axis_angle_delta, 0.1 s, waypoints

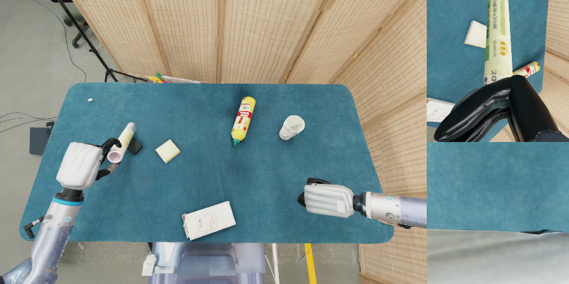R 339 -324 181, 13 -33 -93, -13 93 -35, 47, tips -24 95 113, -40 133 131, -35 80 77, -48 80 63, -63 76 56. L 413 254 265, 42 -51 -75, 77 -24 60, 35, tips 13 97 109, 33 128 132, 34 76 83, 44 79 65, 61 78 58. Camera 265 -16 754, 37 1 -93, 4 -100 0

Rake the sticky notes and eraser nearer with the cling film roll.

right position: 0.0 0.0 0.1; rotation: 0.37 0.37 0.85 0.5; gripper: 5.2; thumb: 0.0 0.1 -0.1; index: 0.0 -0.1 0.0
left position: -1.6 -4.1 -2.8; rotation: 0.78 -0.34 -0.52 11.7; gripper: 0.0; thumb: 0.0 0.0 0.0; index: 0.0 -0.1 0.0; middle: 0.0 0.0 0.0
